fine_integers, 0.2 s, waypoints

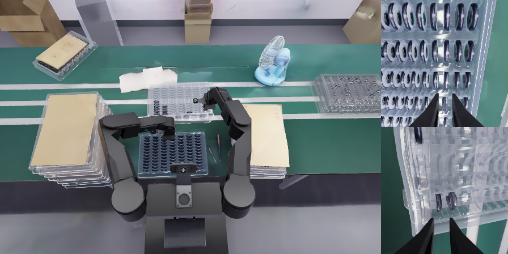R 638 -155 127, 23 14 -96, 97 1 23, 18. L 428 87 110, -1 8 -100, 100 2 -1, 15. Camera -145 -7 1360, 46 -3 -89, -4 -100 1
63780,-15537,12650,21208,21887,4029,1783,42756,8678,10960,-21496,-22021,-794,1471

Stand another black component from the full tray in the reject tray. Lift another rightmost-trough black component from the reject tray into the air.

63775,-15516,12657,21221,21896,4046,1811,42627,11257,10712,-21608,-22027,-834,1393
